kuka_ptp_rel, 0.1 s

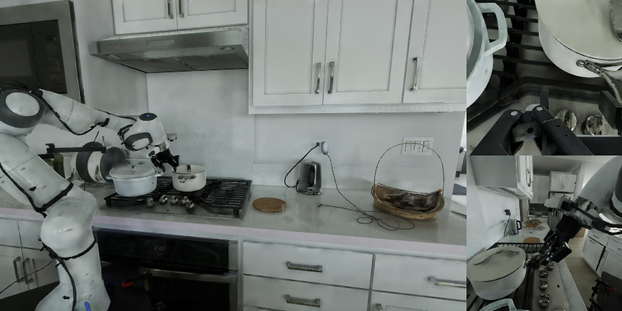R joints -11 -34 46 -142 55 141 125, 417 345 194, 38 45 -81, 79 -61 3, 54. Camera 47 -817 473, 55 82 -17, 83 -56 -1

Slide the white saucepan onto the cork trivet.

PTP_REL {A1 1.03, A2 1.46, A3 -2.49, A4 -0.04, A5 4.47, A6 0.09, A7 -6.10}
GRIP(55.1)
